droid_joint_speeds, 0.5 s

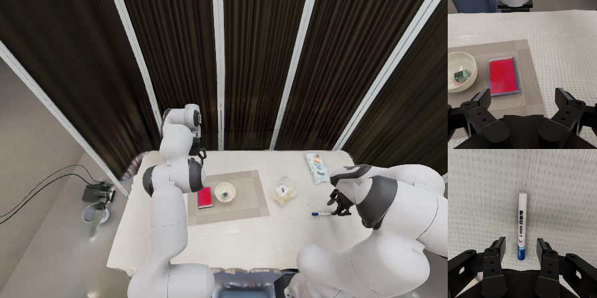R joints -44 6 9 -149 18 144 -8, 344 -457 77, -1 24 -97, -100 -5 0, 42. L joints 4 53 -5 -58 5 66 136, 572 265 160, -71 2 -70, 3 100 0, 85. Camera -63 73 1067, 64 2 -77, -1 -100 -3

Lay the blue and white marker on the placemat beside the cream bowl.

[0.00, 0.14, 0.01, 0.01, 0.02, 0.13, -0.03, 0.51, 0.00, -0.01, 0.00, -0.01, 0.00, 0.00, 0.00, 0.00]
